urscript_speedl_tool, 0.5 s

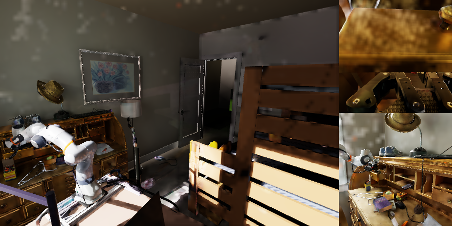R -1455 724 1443, -37 86 35, -70 0 -72, 26. Camera 919, 0 23 97, 100 0 0

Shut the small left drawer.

speedl(in_tool([-0.023, 0.013, -0.094, 0.00, -0.01, 0.00]), a=5)
rq_move(179)
